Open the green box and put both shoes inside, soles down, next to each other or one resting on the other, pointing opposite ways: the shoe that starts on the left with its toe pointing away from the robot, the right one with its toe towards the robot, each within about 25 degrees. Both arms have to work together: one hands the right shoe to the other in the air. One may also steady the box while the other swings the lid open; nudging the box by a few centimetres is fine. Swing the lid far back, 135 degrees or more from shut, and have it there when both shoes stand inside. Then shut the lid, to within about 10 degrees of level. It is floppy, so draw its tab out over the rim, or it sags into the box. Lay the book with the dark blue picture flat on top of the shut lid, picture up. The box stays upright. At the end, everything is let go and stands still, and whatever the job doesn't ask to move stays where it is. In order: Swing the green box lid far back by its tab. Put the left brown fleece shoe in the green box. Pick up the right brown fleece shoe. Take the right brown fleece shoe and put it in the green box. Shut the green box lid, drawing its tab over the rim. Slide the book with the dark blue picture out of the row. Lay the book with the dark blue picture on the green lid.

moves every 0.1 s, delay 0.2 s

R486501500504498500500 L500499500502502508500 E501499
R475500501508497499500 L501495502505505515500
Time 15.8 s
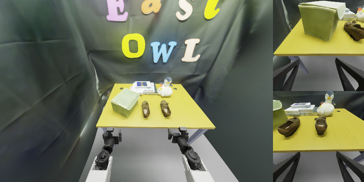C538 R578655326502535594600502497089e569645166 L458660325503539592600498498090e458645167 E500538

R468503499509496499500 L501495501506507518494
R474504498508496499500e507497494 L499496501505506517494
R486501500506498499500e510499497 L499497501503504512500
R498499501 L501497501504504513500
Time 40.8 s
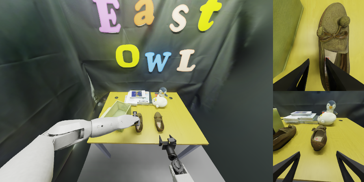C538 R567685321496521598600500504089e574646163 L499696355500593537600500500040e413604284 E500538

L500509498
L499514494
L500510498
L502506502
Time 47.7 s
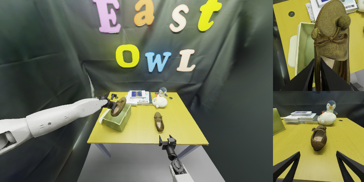C538 R567685321496521598600500504089e574646163 L450647371517585549595499468015e376574262 E500538

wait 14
L500514499497501501490
L501529499495501502490
L501527498495501503490
L506530495494501502490
L505534496493501502490
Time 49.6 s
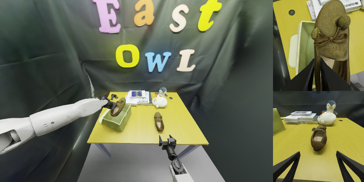C538 R567685321496521598600500504089e574646163 L448652373516587547595500468015e377575264 E500538

L502528498495500501490
L504528497495501501490e510515506
L505533496495501501490
L502527498496500502490
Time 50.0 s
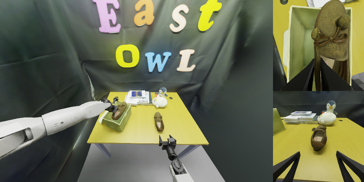C538 R567685321496521598600500504089e574646163 L450663371514590540594500467015e381580267 E500538

L506531494496500501490
L506535494497501501490
L504524498
L505525497
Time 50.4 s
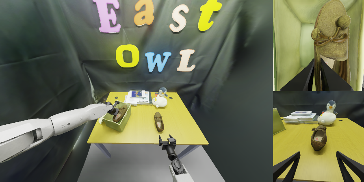C538 R567685321496521598600500504089e574646163 L450675371513592536594500467015e384584269 E500538

L506527498
L503523499e509516500
L506523495e508517498
L505524493
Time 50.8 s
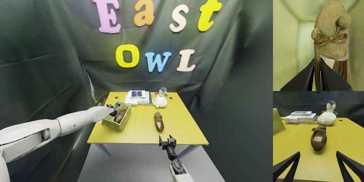C538 R567685321496521598600500504089e574646163 L451684372512592537594501467015e388589271 E500538

L503522495
L503517496
L503511499
L503509499
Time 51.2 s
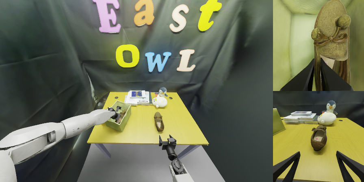C538 R567685321496521598600500504089e574646163 L452693370512593535594500466015e390594270 E500538

L503509498
L502508498
L502509498
L502509497e504508498
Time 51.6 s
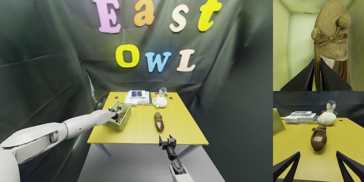C538 R567685321496521598600500504089e574646163 L452695370512593536594500467015e392595271 E500538

L502509497e504508497
L503508495498500499516
L502506495498500500516
L502502497499500500514
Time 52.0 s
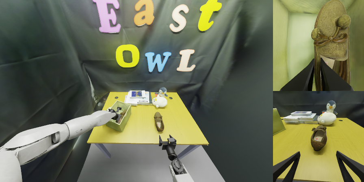C538 R567685321496521598600500504089e574646163 L452698371513592536594500467015e392597271 E500538

L501501498
L500502497
L500502497
L501502497
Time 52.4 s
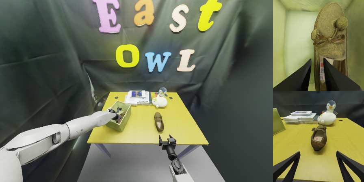C538 R567685321496521598600500504089e573647163 L453698370513592536594499467029e393598270 E500538

L501500498
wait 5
R500507510 L500491500
R500516520499501501500 L500482500
R499519527 L501473499
R499515528501502500500 L496466502
R499511524 L495461503
R499509521e503506522 L495460502
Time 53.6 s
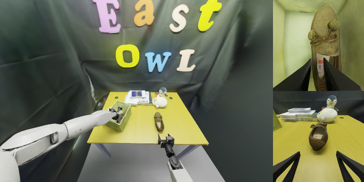C538 R567692328497523597600500503089e572649170 L455693369514593534594499466029e391596270 E500538

R500505516e506504517 L497466502
R501502515 L497466502502500500500
R504502515 L497464501504500499500
R503501514 L497465500504501499500e486478495
